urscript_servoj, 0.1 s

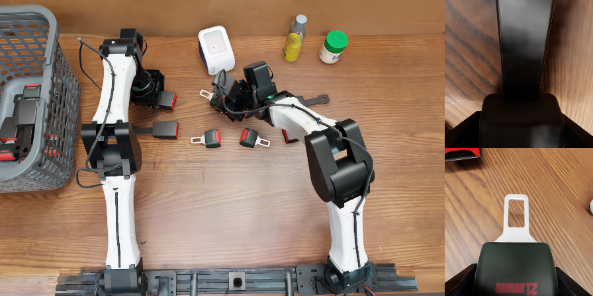R joints 21 131 89 -8 -26 -33, 502 21 41, 40 61 -68, 87 -49 8, 51. L joints 1 156 149 -82 15 -78, 519 208 30, 2 -26 -97, 97 -22 8, 49. Camera 35 46 888, 35 -3 -94, -4 -100 1
servoj([0.3598, 2.2865, 1.5531, -0.1420, -0.4464, -0.5770]) # right
rq_move(124) # right
servoj([0.0115, 2.7231, 2.5971, -1.4296, 0.2619, -1.3613]) # left
rq_move(128) # left

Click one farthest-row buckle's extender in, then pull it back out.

servoj([0.3694, 2.3336, 1.5460, -0.1217, -0.4768, -0.5731]) # right
rq_move(176) # right
servoj([-0.0025, 2.7208, 2.5754, -1.4196, 0.2606, -1.3829]) # left
rq_move(178) # left
